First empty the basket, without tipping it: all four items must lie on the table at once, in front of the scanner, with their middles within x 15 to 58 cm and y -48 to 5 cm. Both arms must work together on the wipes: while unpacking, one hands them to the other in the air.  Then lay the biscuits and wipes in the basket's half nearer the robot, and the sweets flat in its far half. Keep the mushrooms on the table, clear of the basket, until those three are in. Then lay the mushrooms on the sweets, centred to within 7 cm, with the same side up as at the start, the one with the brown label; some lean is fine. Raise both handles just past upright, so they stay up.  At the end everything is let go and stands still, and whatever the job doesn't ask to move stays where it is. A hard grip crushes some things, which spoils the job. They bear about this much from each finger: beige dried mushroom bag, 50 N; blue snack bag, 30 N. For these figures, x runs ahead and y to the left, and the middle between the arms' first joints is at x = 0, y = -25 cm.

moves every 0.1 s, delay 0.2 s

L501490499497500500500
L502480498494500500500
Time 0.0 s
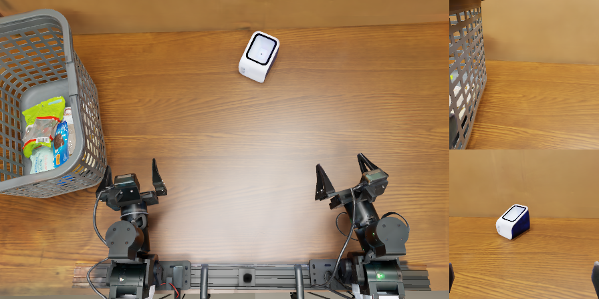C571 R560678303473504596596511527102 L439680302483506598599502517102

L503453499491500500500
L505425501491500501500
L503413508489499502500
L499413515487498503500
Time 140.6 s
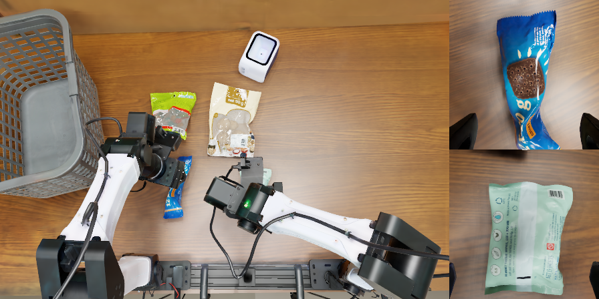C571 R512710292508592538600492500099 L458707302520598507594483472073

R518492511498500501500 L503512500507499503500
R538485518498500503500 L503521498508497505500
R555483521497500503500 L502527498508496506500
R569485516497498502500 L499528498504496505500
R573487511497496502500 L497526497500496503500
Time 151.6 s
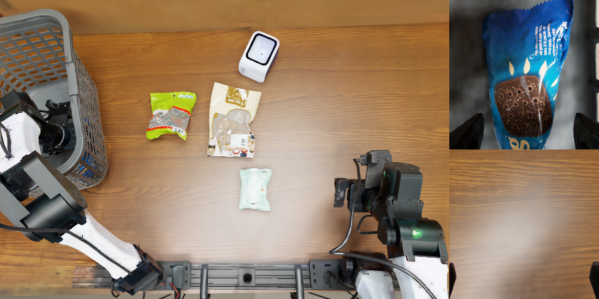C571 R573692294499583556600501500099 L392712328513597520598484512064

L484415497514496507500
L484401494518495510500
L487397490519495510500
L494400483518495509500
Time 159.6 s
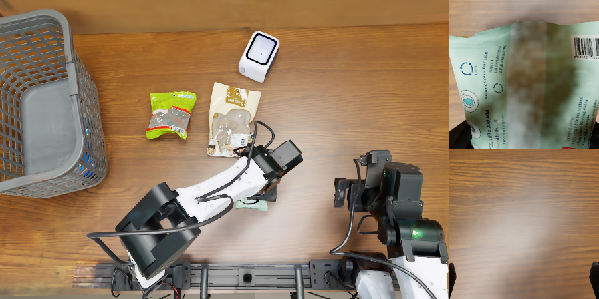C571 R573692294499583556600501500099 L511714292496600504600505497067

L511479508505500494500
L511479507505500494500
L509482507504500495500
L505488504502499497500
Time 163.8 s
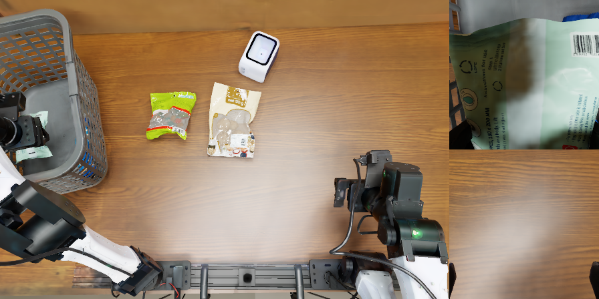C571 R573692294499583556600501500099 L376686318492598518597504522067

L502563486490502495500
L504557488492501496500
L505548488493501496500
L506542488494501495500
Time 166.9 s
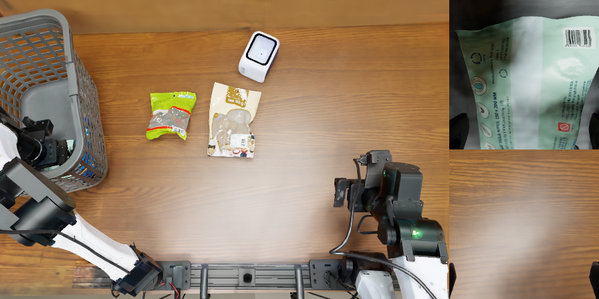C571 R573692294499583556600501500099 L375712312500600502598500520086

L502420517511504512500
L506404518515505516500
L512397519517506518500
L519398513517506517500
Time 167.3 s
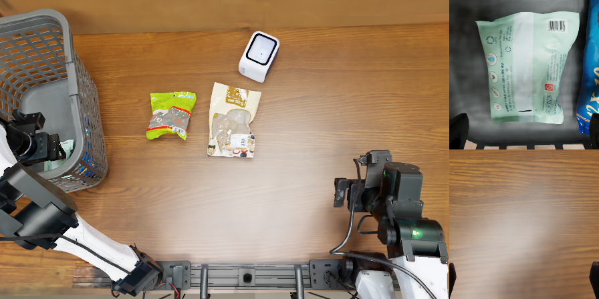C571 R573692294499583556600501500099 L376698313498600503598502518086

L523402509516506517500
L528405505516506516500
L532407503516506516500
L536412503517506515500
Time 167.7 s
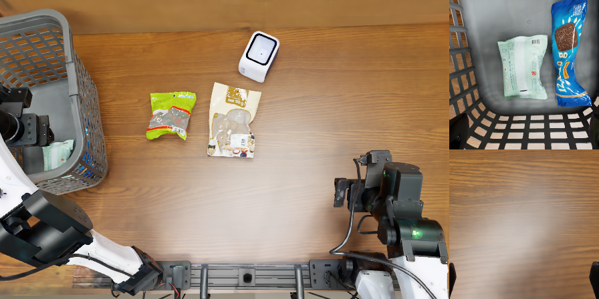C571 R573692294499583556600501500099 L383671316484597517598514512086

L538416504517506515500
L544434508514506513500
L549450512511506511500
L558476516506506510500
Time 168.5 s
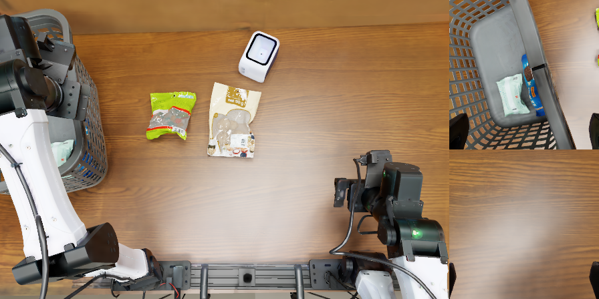C571 R573692294499583556600501500099 L416643326471587539594534492086

L550536514499500509500
L543540516500498508500
L540546520500498508500
L536557521498497506500
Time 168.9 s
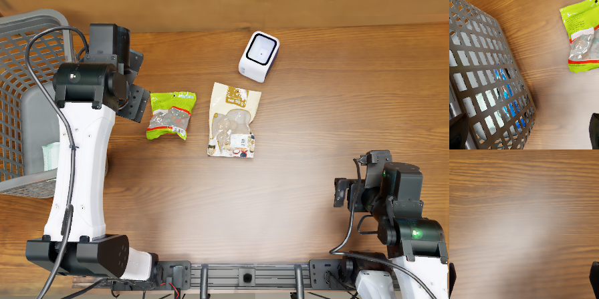C571 R573692294499583556600501500099 L437657333467587538589542481086

L534563521496497505500
L531564517497497505500
L530564514498497504500
L526558507498498504500
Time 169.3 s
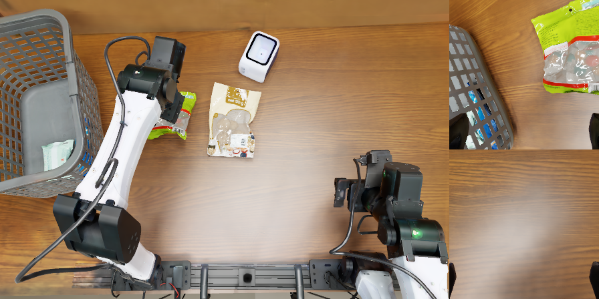C571 R573692294499583556600501500099 L450677341463586535586546478086

L522550504498498504500
L516535501499498503500
L512525500501498503500
L507511500502498502500
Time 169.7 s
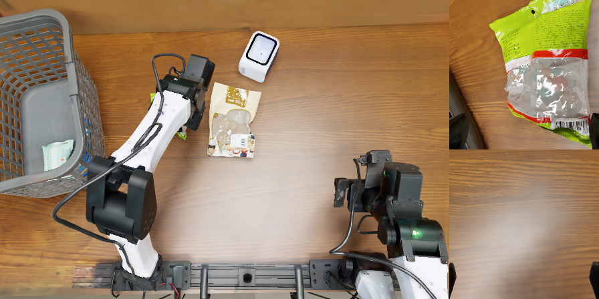C571 R573692294499583556600501500099 L459698344461586531585547476086

L504504499502498502500
L503500500
L503499500
L503499500
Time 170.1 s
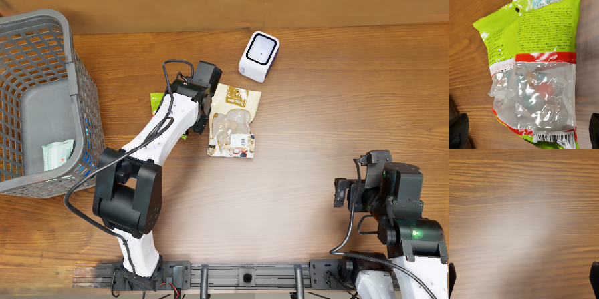C571 R573692294499583556600501500099 L461702344459586531584548476086

L503499500
L502500500
hold
hold
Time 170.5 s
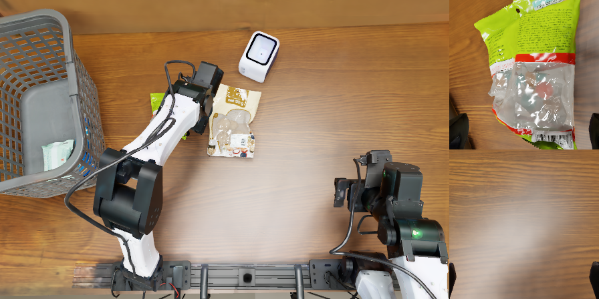C571 R573692294499583556600501500099 L461702344459585532584549477086

hold
hold
hold
L499510504498502500500
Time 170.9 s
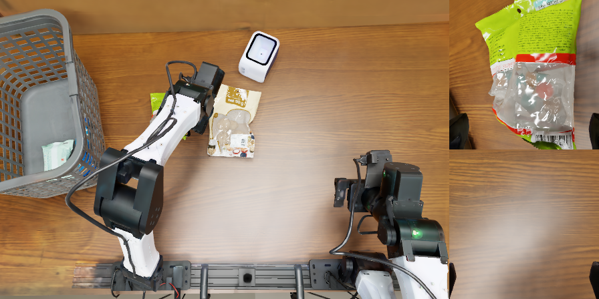C571 R573692294499583556600501500099 L461702344458585532584550478086

L497520507496504500500
L494529507495505501500
L492532505495505501500
L490527502495503500500
L491520501496502500500
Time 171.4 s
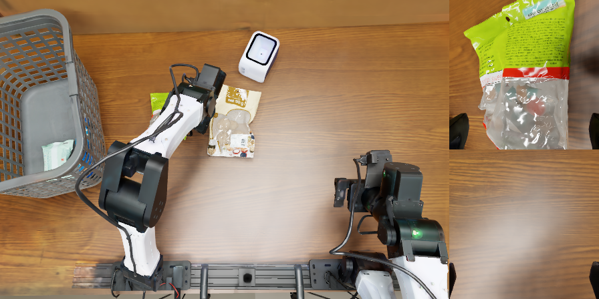C571 R573692294499583556600501500099 L462708346458585533583550476086

L493515501497502499500
L495514501498502499500
L495510500497502499500
L496507498497501499500
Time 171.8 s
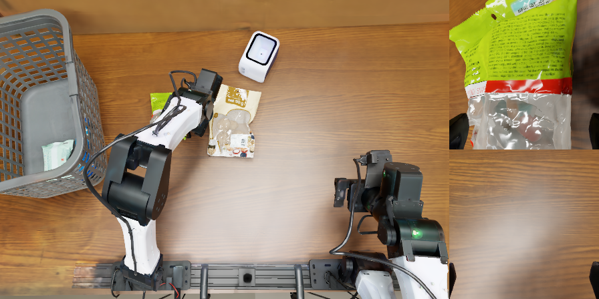C571 R573692294499583556600501500099 L460715347458585532582551474086

L497503499
L497502499
L497502499
L497502499
L498502499498501498495
L499502499499501499495
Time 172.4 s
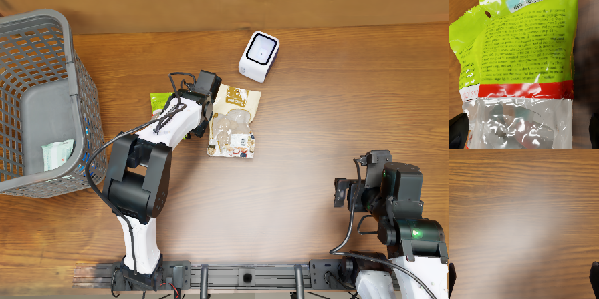C571 R573692294499583556600501500099 L459717347458585531582551473086

L500501500499501499490
L501500500500501499490
L501499501500500499490
L502499501500500499490
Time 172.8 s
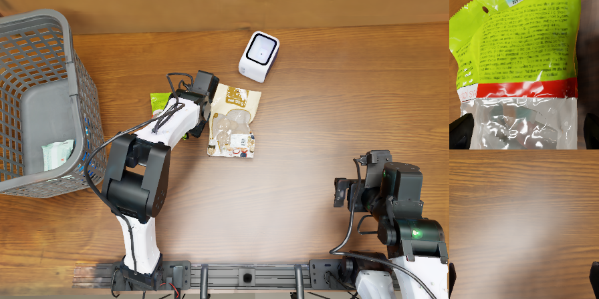C571 R573692294499583556600501500099 L458717347458586530582550472076

L503499500500500499490
L503499500500500499490
L503499500500500499490
L502499501500500499490
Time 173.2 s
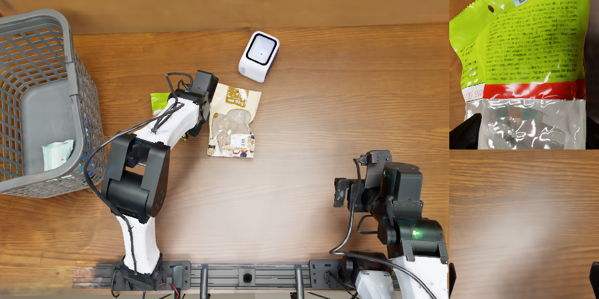C571 R573692294499583556600501500099 L458717347457585530582551472065

L502499501500500499490
L502499501500500499490
L502499501500500499495
L502499501501500499495
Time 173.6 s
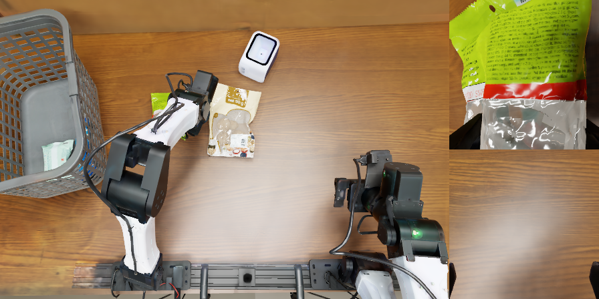C571 R573692294499583556600501500099 L458717347457585530582551472061

L502494503501500499495
L502489504500500499505
L502482505
L501477507
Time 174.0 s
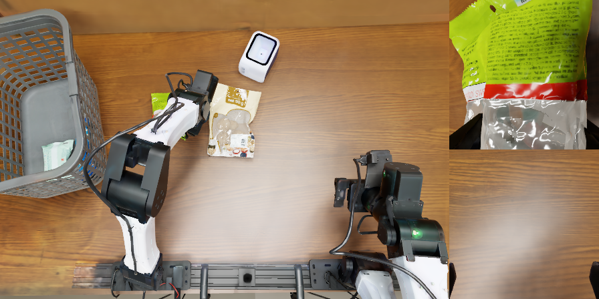C571 R573692294499583556600501500099 L458717347458586529582550472061

L499467507505499501500
L497457508506499502500
L496454510508499502500
L496452512511499502500
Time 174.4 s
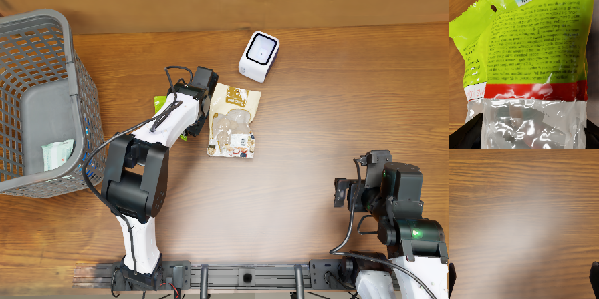C571 R573692294499583556600501500099 L459715345461589523583545467061

L496459512511499502500
L495467511510499503500
L495473511509498503500
L494474510508498503500
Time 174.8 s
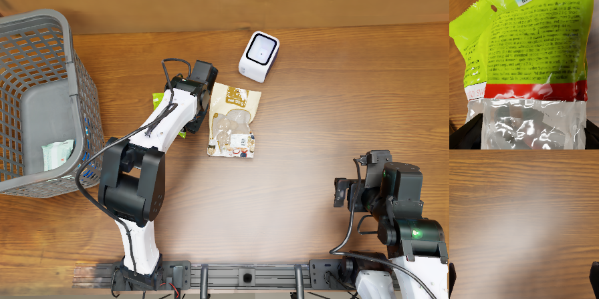C571 R573692294499583556600501500099 L460709345462589524583545468061

L495475510509499503500
L495476511509499503500
L495478509508499503500
L494483507506499503500
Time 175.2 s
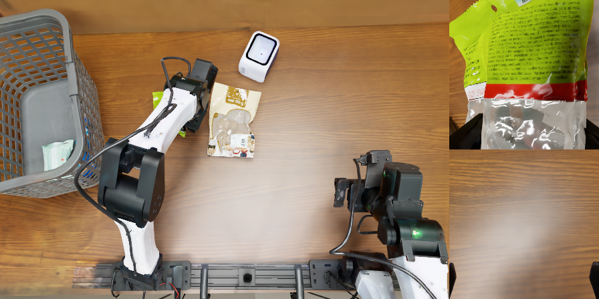C571 R573692294499583556600501500099 L460707345462589525583545468061

L496490505504499503500
L497497502
L499500501
hold
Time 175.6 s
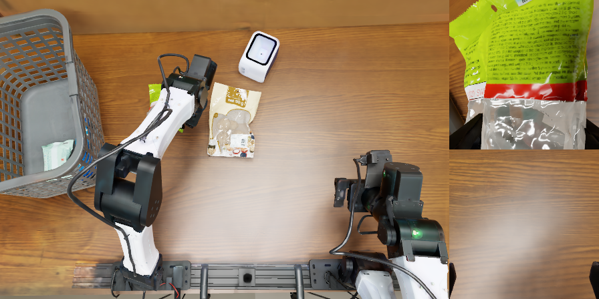C571 R573692294499583556600501500099 L458702347459586530583549471061

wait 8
L499490502501501499500
L497480506503502499500
L493456510506504500500
L490436513509506500500
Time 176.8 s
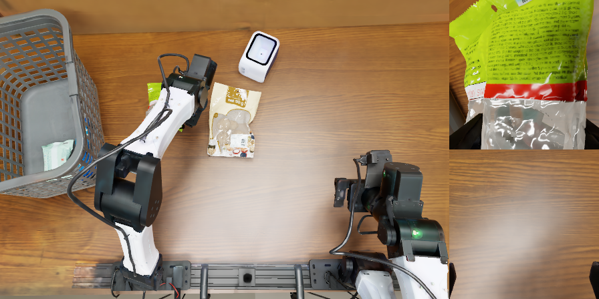C571 R573692294499583556600501500099 L458701348459586531582550473061

L484421512512507501500
L480416510513507502500
L477419502511508503500
L476422499511508504500
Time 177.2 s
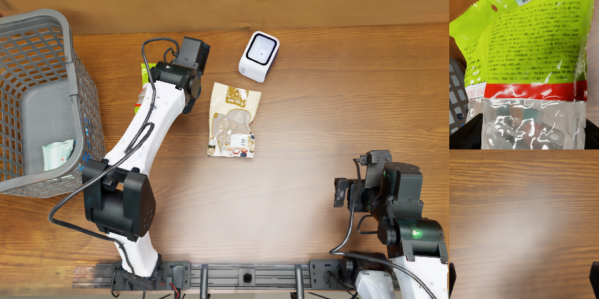C571 R573692294499583556600501500099 L456682352461582542582552475061

L472424494510507505500
L469425492509507506500
L465431492508506505500
L463438492507506505500
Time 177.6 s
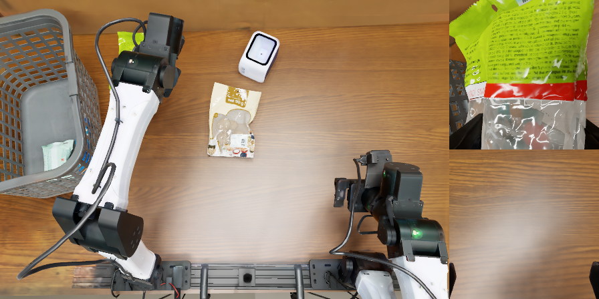C571 R573692294499583556600501500099 L449656351462574555579557478060

L453455492504503502500
L445468492502502499500
L435487491500499496500
L433499490498497494500
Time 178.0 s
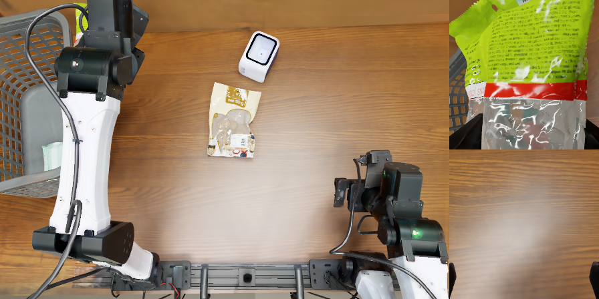C571 R573692294499583556600501500099 L433635349459567562577562485060

L435510488498497491500
L436516489498496490500
L440531494496498489500
L443544500494499489500
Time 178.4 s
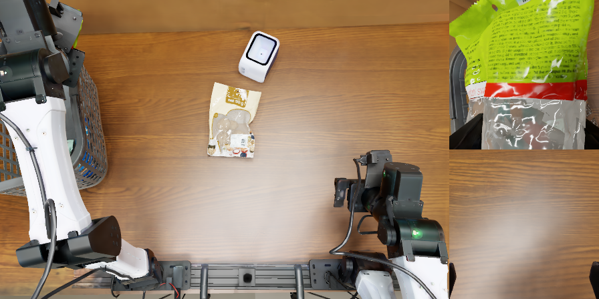C571 R573692294499583556600501500099 L407633343454569557581558496060

L451564511490502489500
L456581516486504489500
L467594520483507489500
L473598520483508490500
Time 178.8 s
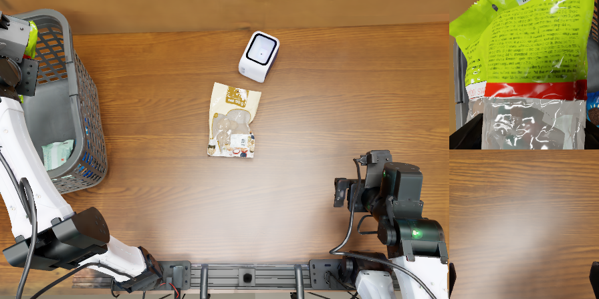C571 R573692294499583556600501500099 L385640340454572552585552503060

L481599517483509490500
L485599514483509491500
L489597509483509491500
L491595505484508491500
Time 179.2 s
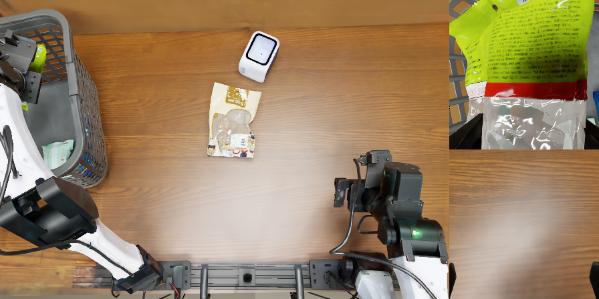C571 R573692294499583556600501500099 L375665347460581542588547494060

L495586500486507492500
L498578498489506493500
L502568495492505493500
L504561494493504494500
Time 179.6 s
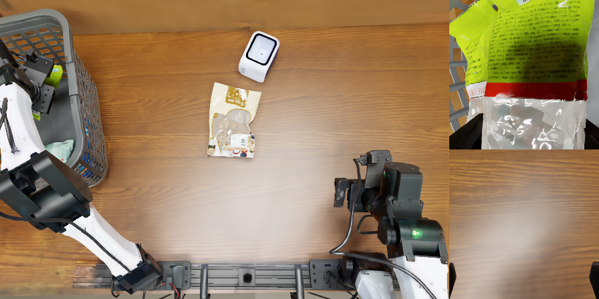C571 R573692294499583556600501500099 L370687350464587533589542485060

L505553492494504494500
L506548492494503494500
L506544492494503494500
L506543492495503494500
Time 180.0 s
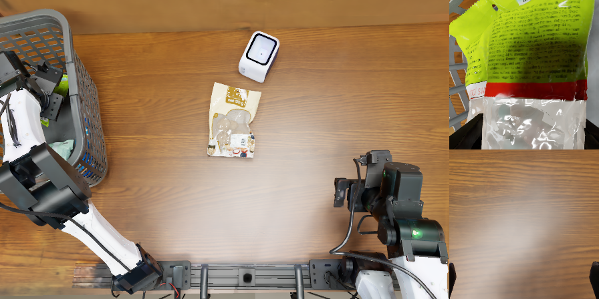C571 R573692294499583556600501500099 L370698350465588532589542483060

L506538492495503494500
L506535491494503493500
L505531492495503494500
L505529493495502494500
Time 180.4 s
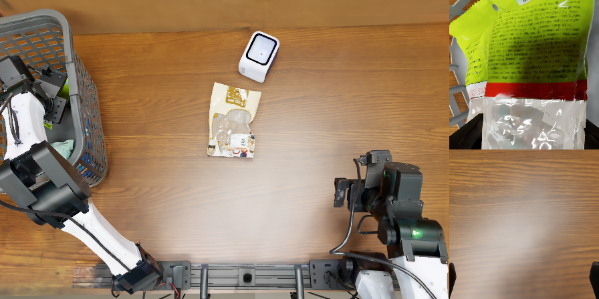C571 R573692294499583556600501500099 L370702350465588532589542482060

L506529493495502494500
L506528493495503494500
L506525493496502494500
L504515496498502496500
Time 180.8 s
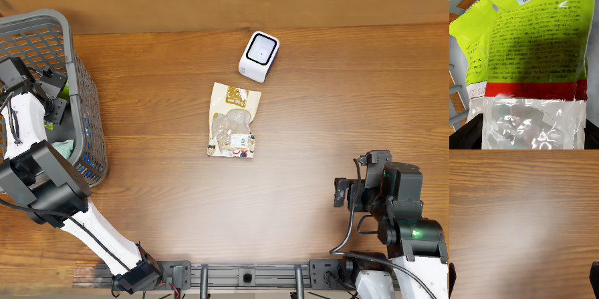C571 R573692294499583556600501500099 L370704350466589531590540481060

L503507499499501498530
L503506498499501498530
L503505499499500499517
L501502499
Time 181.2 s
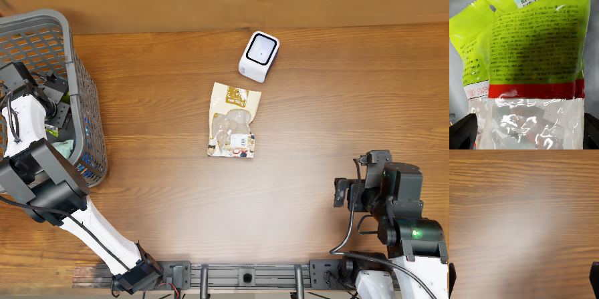C571 R573692294499583556600501500099 L371708348470591530590537479081

hold
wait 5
L498493503
L497486505
L496473506
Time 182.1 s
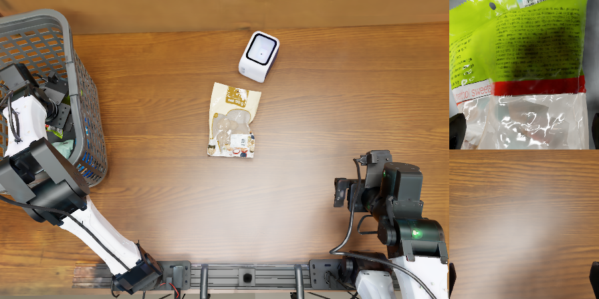C571 R573692294499583556600501500099 L371709348471591529591536478090

L494457509504500503500
L496445506506498503500
L498438504508497503500
L499420502514493503500
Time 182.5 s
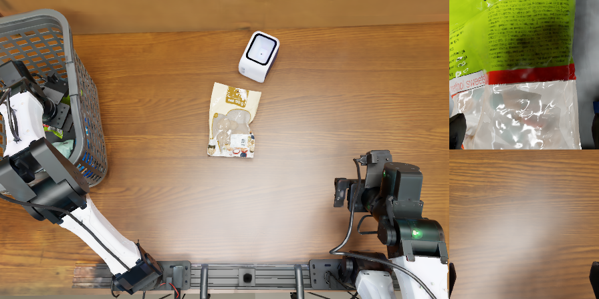C571 R573692294499583556600501500099 L372707346474594524592531476090

L499401502519489503500
L502384500524486502500
L504380497527484500500
L510385489526483498500
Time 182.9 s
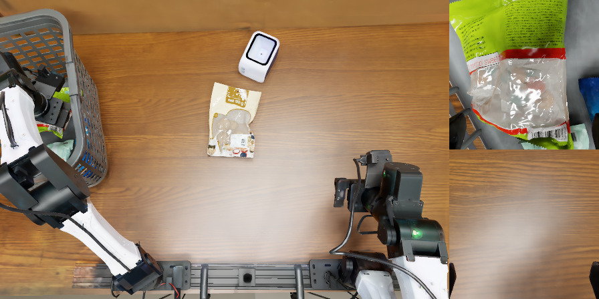C571 R573692294499583556600501500099 L374694344475594524594530482090

L514391484525483497500
L525398482524483495500
L534402480524483495500
L549413480522482494500
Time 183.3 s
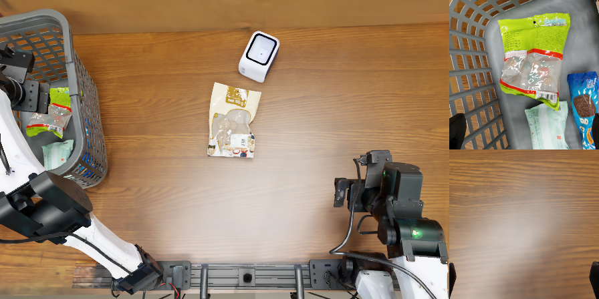C571 R573692294499583556600501500099 L377666339473590536596528503090

L560422481519482493500
L574442488514484494500
L575459492509483496500
L574479494504483498500
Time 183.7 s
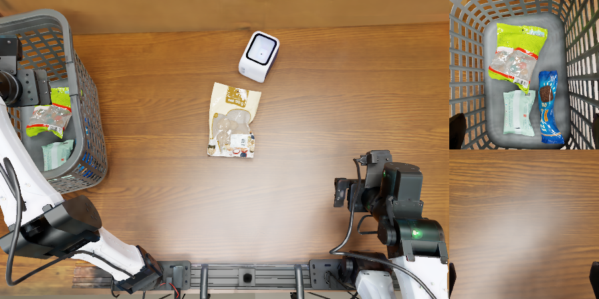C571 R573692294499583556600501500099 L393647332475587542596518520090

L570491496502482499500
L565501496502481499500
L563509494501481497500
L560516493501480495500
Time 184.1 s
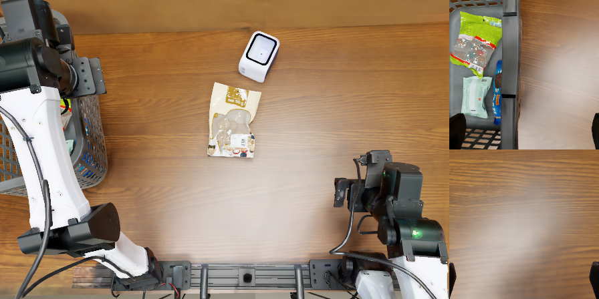C571 R573692294499583556600501500099 L422645334477590538595513527090

L559521494501480494500
L558528493499479493500
L558533493498479492500
L558538494496478492500
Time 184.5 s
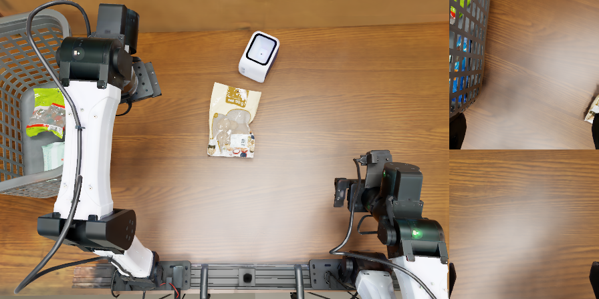C571 R573692294499583556600501500099 L445654332478593530592510537090

L559542494496479493500
L561543495497479492500
L562543494497479491500
L562543495497480490506
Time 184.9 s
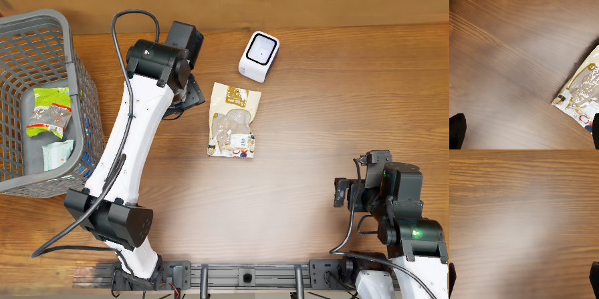C571 R573692294499583556600501500099 L466668330480596519586508551090

L562545495497480490506
L561546495496481490506
L561547494496481490500
L553542492496483491505
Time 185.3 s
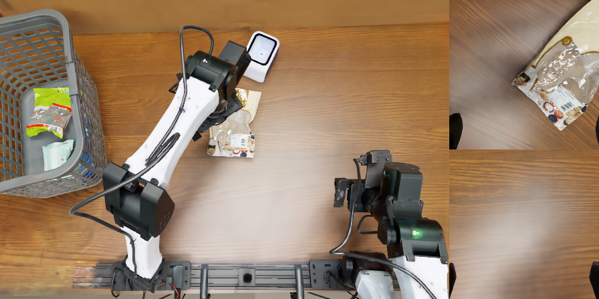C571 R573692294499583556600501500099 L487684329485598512577504563096

L546536489495485493500
L533524490496488494500
L526517493498490495500
L516506497500493496500
